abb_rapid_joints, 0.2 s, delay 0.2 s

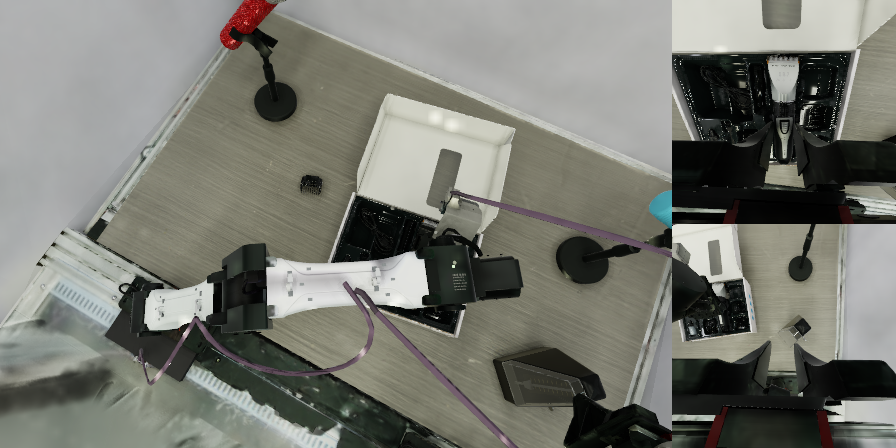R joints -19 46 69 -64 -15 -13, 200 -334 282, 76 1 -65, 1 -100 0, 39. L joints -58 141 134 -71 -28 -63, 314 -97 91, 49 8 -87, 14 -99 -2, 33. Camera 144 -3 770, 23 13 -97, 47 -88 -1
T_ROB_R: MoveAbsJ [-19.4,46.4,68.8,-64.4,-15.1,-12.5], vmax, fine, tool0;
T_ROB_R: g_MoveTo 39.1;
T_ROB_L: MoveAbsJ [-57.9,140.8,134.4,-71.2,-27.7,-62.5], vmax, fine, tool0;
T_ROB_L: g_MoveTo 32.8;

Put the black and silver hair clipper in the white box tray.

T_ROB_R: g_MoveTo 39.5;
T_ROB_L: MoveAbsJ [-57.5,140.7,127.7,-64.7,-27.7,-62.4], vmax, fine, tool0;
T_ROB_L: g_MoveTo 0.0;
